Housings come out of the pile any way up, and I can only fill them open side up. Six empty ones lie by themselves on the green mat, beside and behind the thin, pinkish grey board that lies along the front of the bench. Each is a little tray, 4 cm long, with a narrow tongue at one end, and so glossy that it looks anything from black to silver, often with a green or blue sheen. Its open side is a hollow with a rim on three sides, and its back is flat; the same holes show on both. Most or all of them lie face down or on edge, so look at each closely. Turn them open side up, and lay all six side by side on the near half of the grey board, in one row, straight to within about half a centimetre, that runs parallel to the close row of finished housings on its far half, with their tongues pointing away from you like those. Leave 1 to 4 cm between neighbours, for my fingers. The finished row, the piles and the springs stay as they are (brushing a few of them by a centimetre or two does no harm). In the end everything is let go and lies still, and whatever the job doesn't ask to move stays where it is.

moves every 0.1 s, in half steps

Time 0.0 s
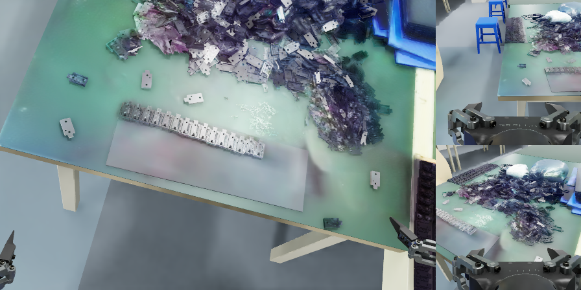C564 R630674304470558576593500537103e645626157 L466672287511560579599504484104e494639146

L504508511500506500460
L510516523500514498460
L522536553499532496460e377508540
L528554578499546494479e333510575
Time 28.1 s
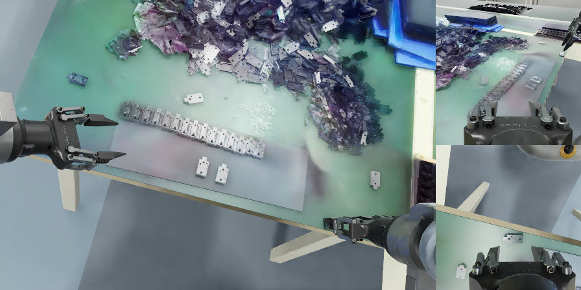C564 R616707304496594534400499490053e693600241 L511692327582550527531500405054e430629222

R514508489499508496500
R501504492
hold
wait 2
R498508502500502500500
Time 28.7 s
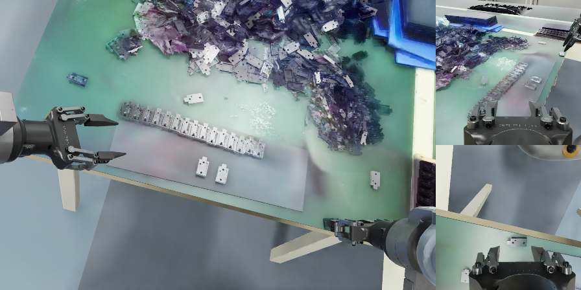C564 R617708303497594534400500492053e693601241 L511692327582550527531500405054e430629222

R495518505500506500500
R495528507
R499532506500504500500
R503528504
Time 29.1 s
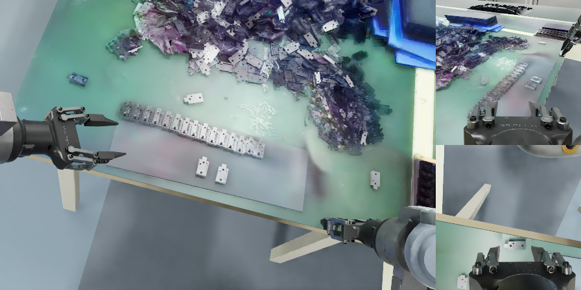C564 R616713304498594534400500495053e692605243 L511692327582550527531500405054e430629222

R502522500
R502514500
R502508500
R502506498
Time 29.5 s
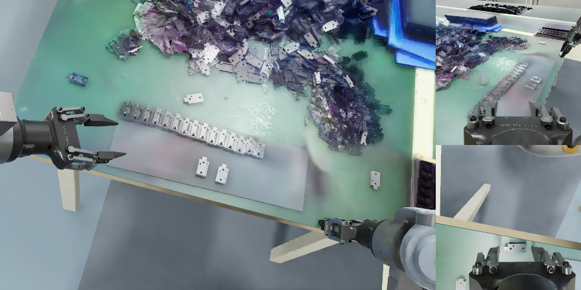C564 R615715304498594535400500495053e691606243 L511692327582550527531500405054e430629222

R502506498
R504506497
R504506497
R504506497
R503506495
R504506497
R503506495
R503506495498500498460
R504506497498500498460
R503504495498500498460
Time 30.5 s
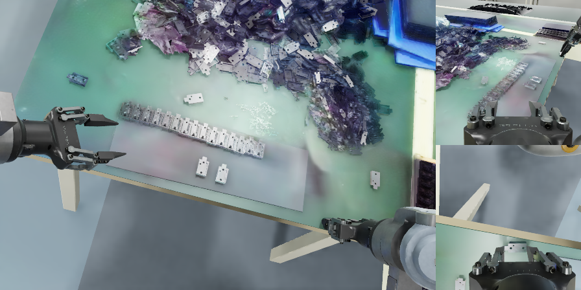C564 R615714304498594535400499495036e691607243 L511692327582550527531500405054e430629222

R505502495498500498465
R505502495498500498465
R503502495498500498465
R502492498498502500490
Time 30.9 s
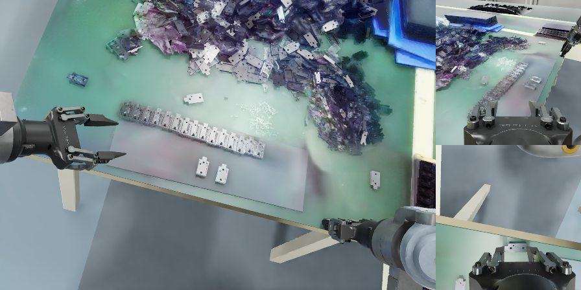C564 R615714304498594534400500496036e691606243 L511692327582550527531500405054e430629222

R500484498500504502490
R477470510499524527490
R455460520497544551490
R451464531493554562490
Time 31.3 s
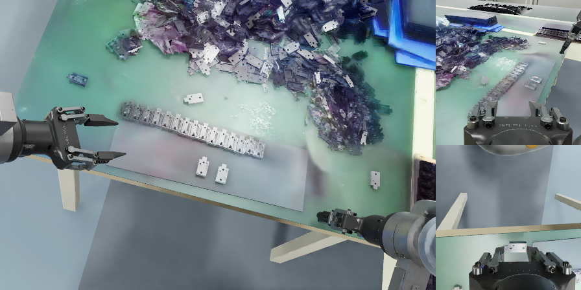C564 R608709305481592533405474518036e693601241 L511692327582550527531500405054e430629222

R444478526487556565490
R449488532479558565490
R448492530471556566490
R451496535465552565490
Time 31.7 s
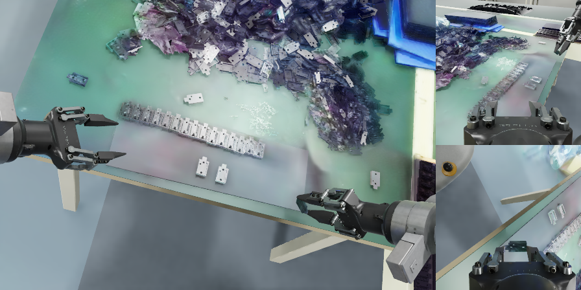C564 R594705310449581531443442559036e694599239 L511692327582550527531500405054e430629222

R449500532461548566490
R447504534455546565490e485566497
R449510532449542564490e477582496
R449514532442536561490
